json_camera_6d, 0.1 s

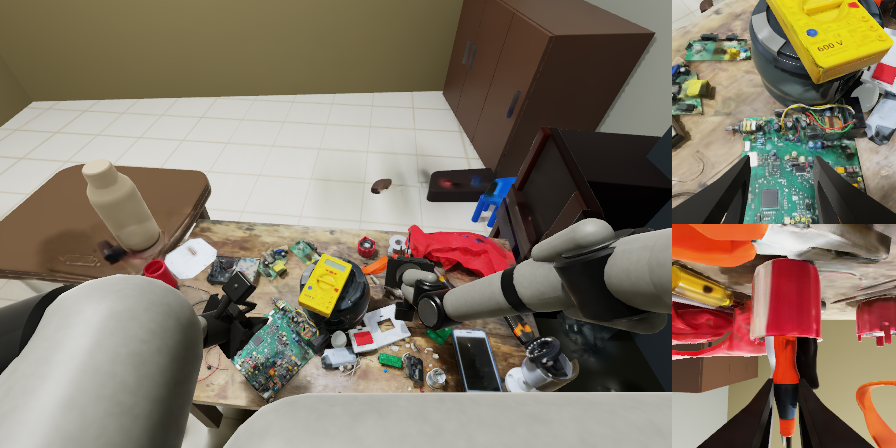R 174 96 821, 13 -19 97, -99 -11 11, 15. L -157 181 662, 54 1 84, 70 56 -45, 40. Base. Camera 746, -1 -69 -72
{"right": {"position": [0.174, 0.096, 0.821], "rotation": [-0.081, 0.975, 0.205, -0.988, -0.105, 0.113], "gripper": 0.015}, "left": {"position": [-0.157, 0.181, 0.662], "rotation": [0.475, -0.829, -0.296, 0.698, 0.560, -0.447], "gripper": 0.040}, "base": [0.000, 0.000, 0.000]}

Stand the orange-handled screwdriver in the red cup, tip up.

{"right": {"position": [0.174, 0.102, 0.825], "rotation": [-0.081, 0.975, 0.205, -0.988, -0.105, 0.113], "gripper": 0.000}, "left": {"position": [-0.157, 0.181, 0.662], "rotation": [0.475, -0.829, -0.295, 0.697, 0.560, -0.449], "gripper": 0.040}, "base": [0.000, 0.000, -0.001]}
